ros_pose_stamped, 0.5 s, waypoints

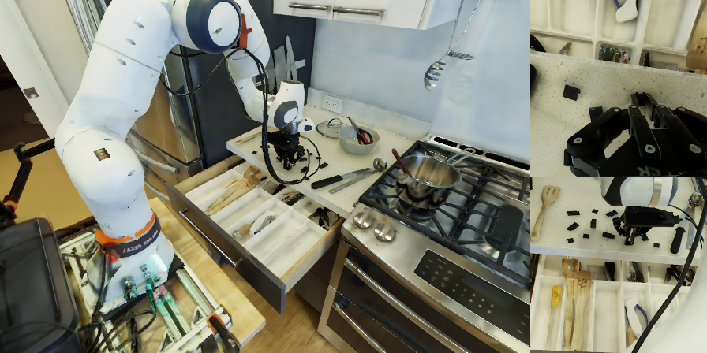R 606 8 14, 1 0 -100, -12 99 0, 17. Camera -77 -525 638, 56 55 -62, 69 -72 -1
pose: {position: {x: 0.6063, y: 0.0080, z: 0.0142}, orientation: {x: -0.058, y: 0.998, z: 0.002, w: 0.004}}
gripper: {position: 0.0168}

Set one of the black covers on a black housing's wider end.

pose: {position: {x: 0.6140, y: 0.0211, z: 0.0478}, orientation: {x: -0.049, y: 0.999, z: 0.003, w: 0.000}}
gripper: {position: 0.0002}
